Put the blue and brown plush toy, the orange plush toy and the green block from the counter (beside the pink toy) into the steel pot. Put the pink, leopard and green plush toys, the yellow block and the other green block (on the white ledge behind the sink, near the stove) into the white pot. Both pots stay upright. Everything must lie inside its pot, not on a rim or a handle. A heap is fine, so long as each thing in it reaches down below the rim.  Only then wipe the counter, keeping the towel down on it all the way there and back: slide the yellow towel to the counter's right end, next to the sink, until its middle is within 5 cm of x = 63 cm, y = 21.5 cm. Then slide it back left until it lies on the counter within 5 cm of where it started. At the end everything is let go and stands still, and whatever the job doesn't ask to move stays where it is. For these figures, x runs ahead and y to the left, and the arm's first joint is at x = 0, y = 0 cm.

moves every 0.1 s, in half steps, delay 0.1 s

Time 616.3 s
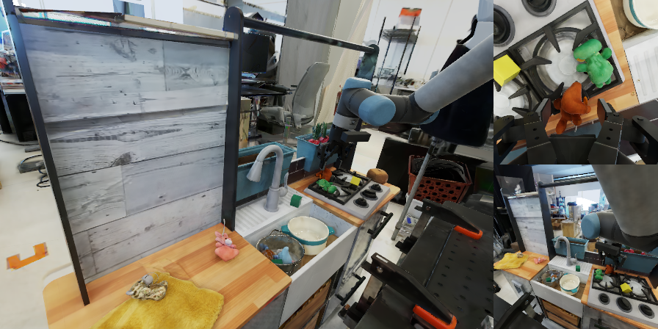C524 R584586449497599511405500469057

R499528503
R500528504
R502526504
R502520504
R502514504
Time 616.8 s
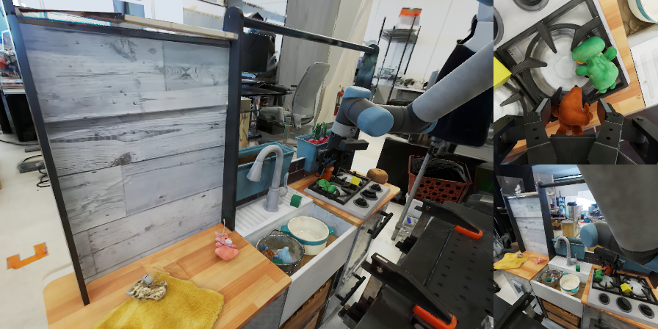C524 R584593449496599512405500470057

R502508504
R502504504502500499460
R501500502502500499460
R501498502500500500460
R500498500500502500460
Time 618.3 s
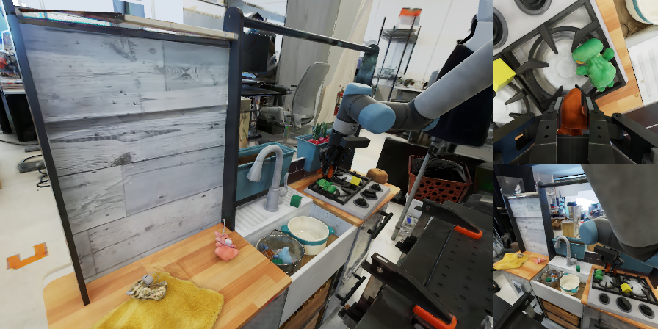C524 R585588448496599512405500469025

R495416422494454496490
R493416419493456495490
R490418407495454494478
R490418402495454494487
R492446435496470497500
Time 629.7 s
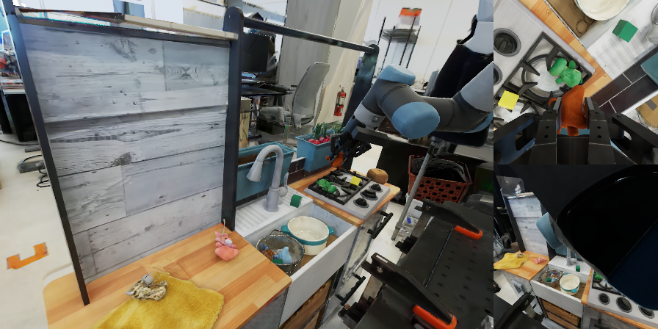C524 R581571432484592534401483499026

hold
hold
R469516477496492497490
R396554420486468489490
R311600337473438477490
R350584367479450479490
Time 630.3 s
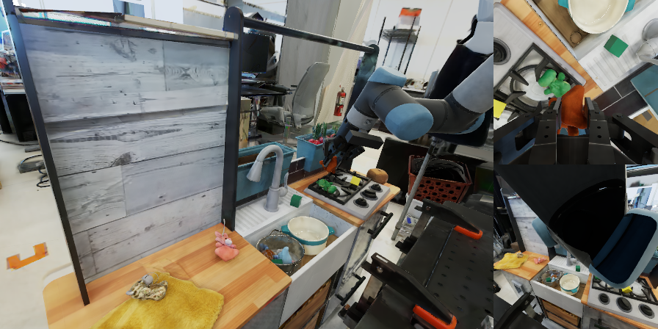C524 R566579419484596525402488483026

R344592327477440476490
R349598293475432472490
R366586314477440476490
R410568339480450478490
R448546390486466485490
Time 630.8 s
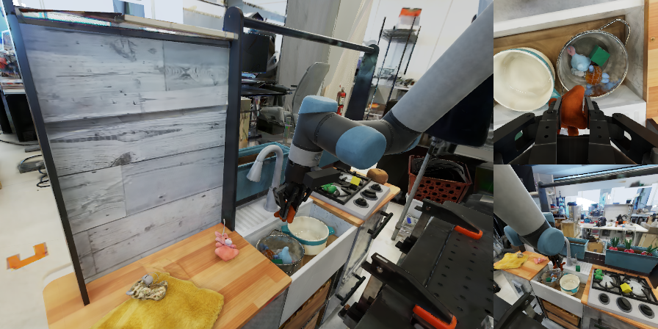C524 R536596384495600505416498445026

R459540407489470487490
R492514475498492496490
R501506497
R501504497
R501504497
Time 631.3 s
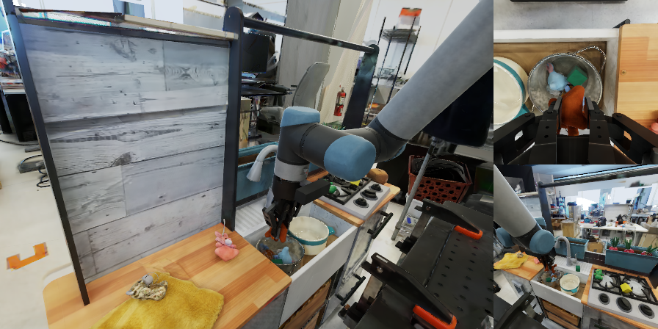C524 R531600372500600500424500435026

R503504496
R501504497
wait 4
R500510500
R500520500
R500526500
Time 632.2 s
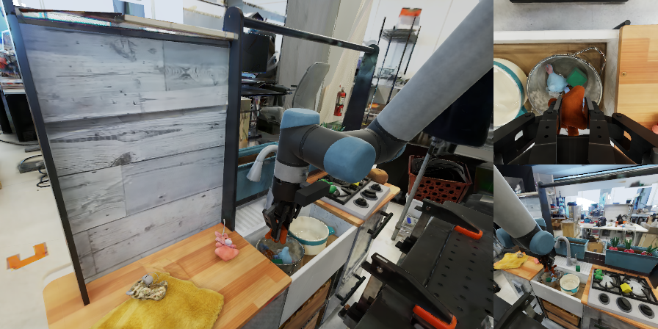C524 R531602371500600500424500435025

R498526501
R498526501
R496526500
R498526501
R496526502
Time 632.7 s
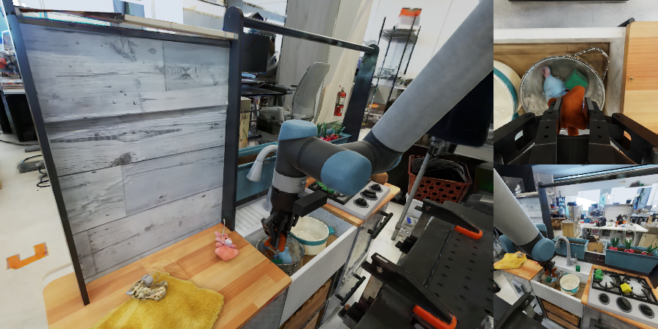C524 R531608371500600500424500435025

R499526503
R498526501
R499524503
R499520503
R499514503
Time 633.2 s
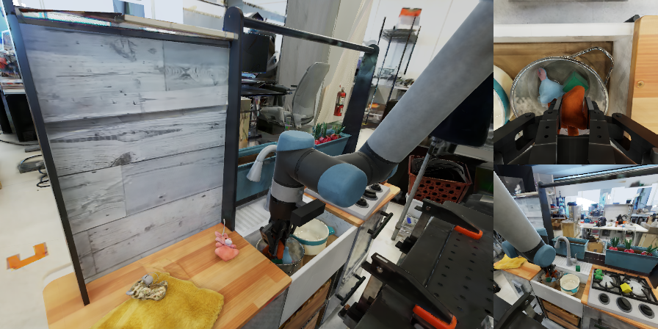C524 R531614371500600499424500435025

R499512503
R499506503500500500515
R499502503500500500515
R499498503500500500515
R499496503501500502509
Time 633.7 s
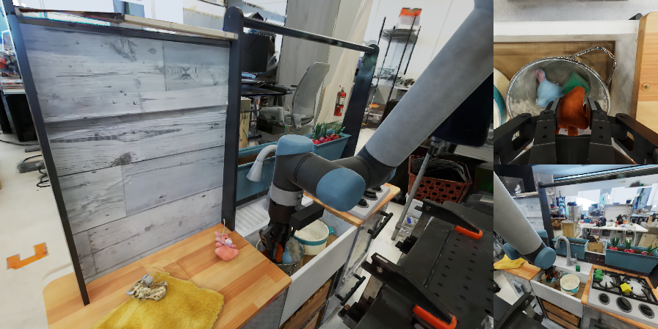C524 R531616371501600499424500435040

R499484503
R499472503
R499458503
R501454502
R511448517500506500500
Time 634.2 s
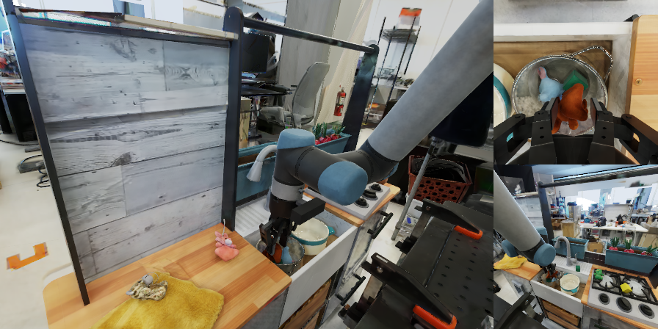C524 R530610371500600500424500435040

R521444534500510500500
R534440550500508500519
R536438556500502500519
R526458539500500500519
R510478520502500499506
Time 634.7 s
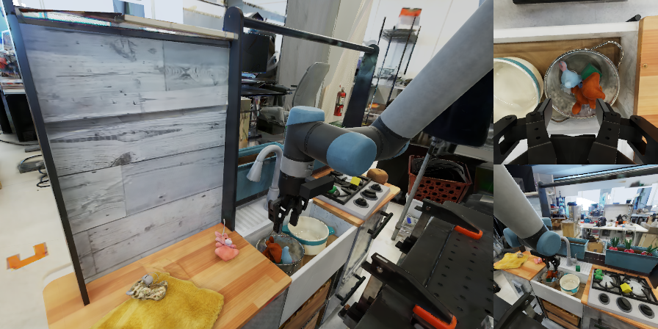C524 R537599380500600499422500438059

R500494504
R499496503
R499496503
R499496503
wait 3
R511492530
R543478606
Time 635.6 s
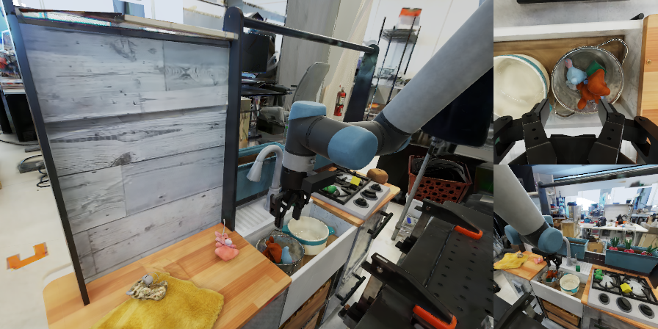C524 R537598381501600500422500438059

R593456697
R648438759
R613456676
R631452663
R635452643
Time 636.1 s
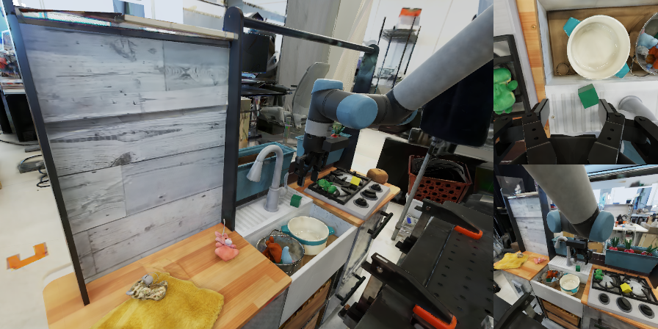C524 R559587421501600500422500438059

R642448648
R571480563
R520502513
R501508497
R501508497
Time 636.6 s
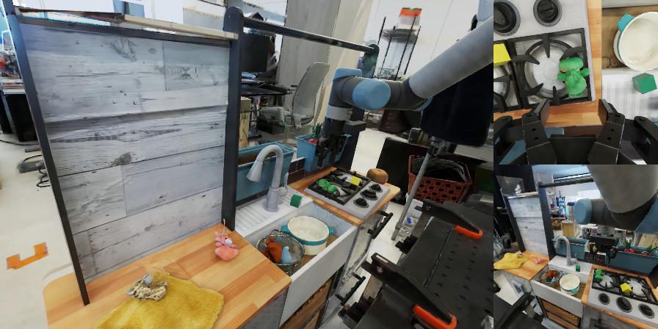C524 R577580440500600500422501438059

R501508497
R501508497
R501506497
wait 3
R500512500
R500522500
R500530500498498501500
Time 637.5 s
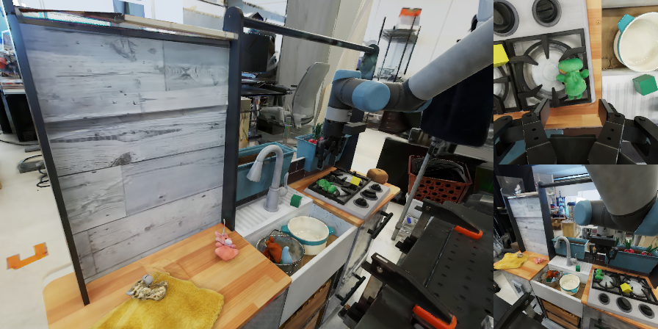C524 R577582440501600500422500438059

R500530500
R498530501500496500500
R498530501
R498530501
R500530500
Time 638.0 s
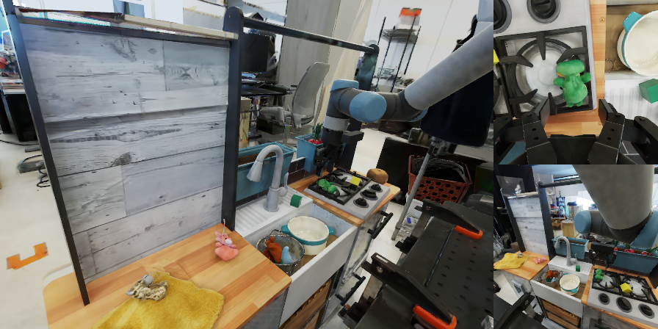C524 R577589440501600499423500436059

R498528501
R498528501
R499524503
R499518503
R497512504
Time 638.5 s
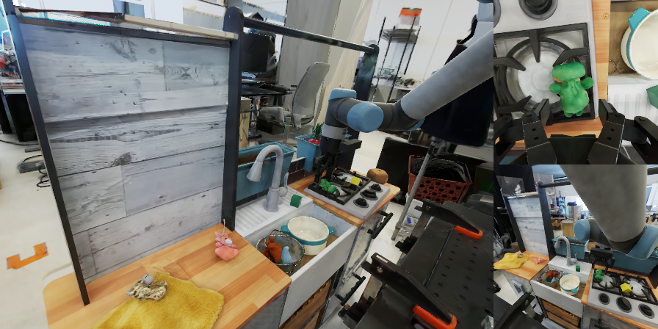C524 R577595439501600499423500436059

R498508501
R498504501501498502460
R498500501501498502460
R499498503500498500460
R499496503500500500460
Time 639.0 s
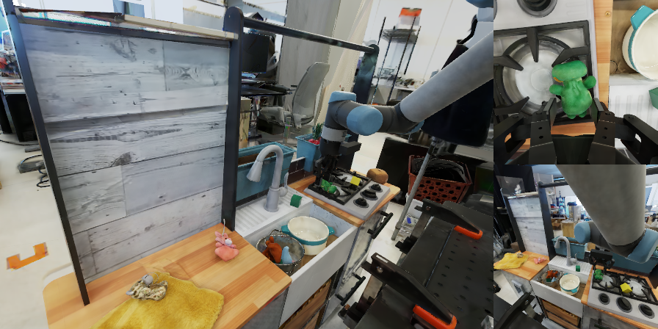C524 R577597439500600499424500435037

R498496501500500500470
R497496499500500500470
R498494501500500500470
R498492501
R498482501
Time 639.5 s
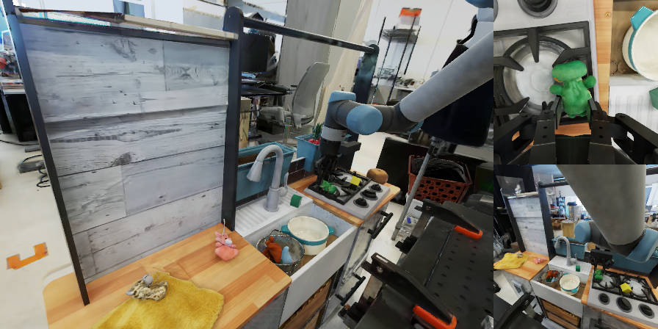C524 R577597439500600499424499435030

R499472503
R499460503
R499456503
R497446481499516507490
R497440462495530513490
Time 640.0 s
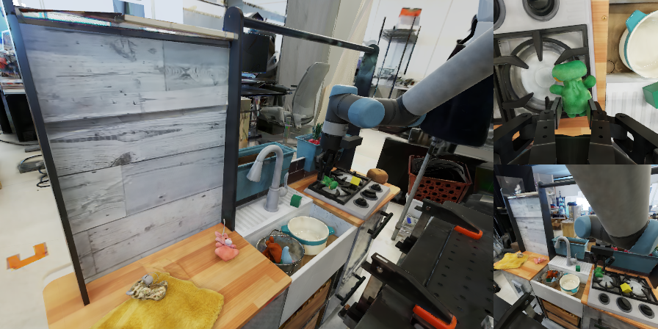C524 R577590439499600499423499437030

R494436443493542517490
R495434440493542517490
R493436432493542517490
R496434428494542519490
R496456455495526513490
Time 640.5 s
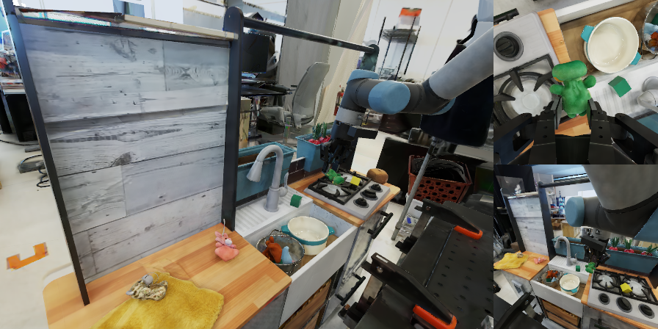C524 R576577424485599495408484465030

R500476482498512505490
R499492503
R501494502
R499494503
R498494501
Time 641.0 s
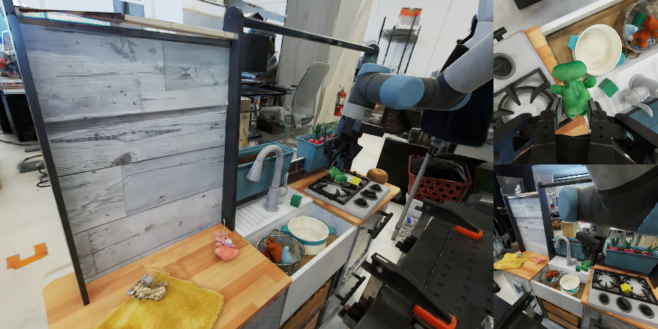C524 R576575421482598495406482471030

R498494501
R498496501
hold
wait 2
R485520492501502502490
R453568467500508504490
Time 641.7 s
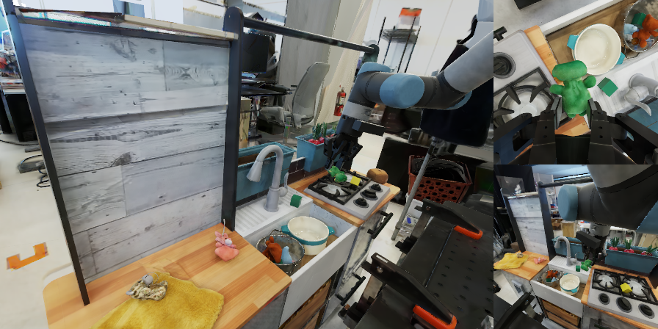C524 R575575421482598495406482471030

R413626431499514507490
R392662399495518507490
R401656388495518507490
R432614411495514504490
R469558451497506504490
